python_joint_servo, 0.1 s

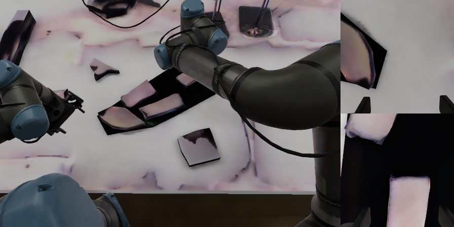R joints -59 -127 -79 -65 89 -103, 675 -66 72, 0 0 -100, 72 69 0, 87. L joints -57 -78 -132 -58 78 162, 404 346 132, 11 -18 -98, -76 62 -20, 87. Camera 1 -1 862, 51 1 -86, 1 -100 -1
right.servo_j([-1.030, -2.208, -1.383, -1.130, 1.546, -1.800])
right.gripper.move(0.087)
left.servo_j([-0.996, -1.370, -2.300, -1.017, 1.354, 2.824])
left.gripper.move(0.087)

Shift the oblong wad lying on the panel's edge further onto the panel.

right.servo_j([-1.094, -2.250, -1.334, -1.133, 1.544, -1.927])
right.gripper.move(0.088)
left.gripper.move(0.088)
